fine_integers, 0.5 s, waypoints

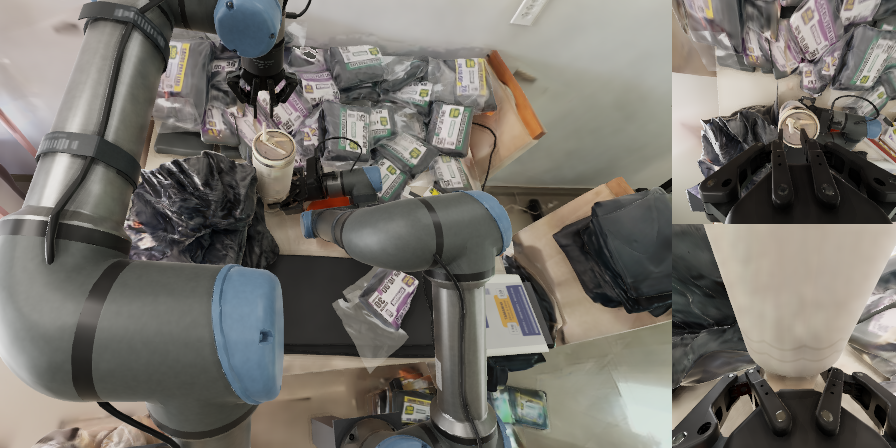R 664 -3 45, 5 93 -36, 100 -5 0, 78. L 683 13 340, 0 0 -100, 11 -99 0, 28. Camera 139 6 859, 45 -21 -87, -10 -98 18
66376,-251,4463,-15199,-14380,-10468,7812,68296,1315,34000,-31337,-1657,6,2830

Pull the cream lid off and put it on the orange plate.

66381,-262,4451,-15190,-14382,-10481,3795,68157,1398,30162,-31332,-1665,20,2845
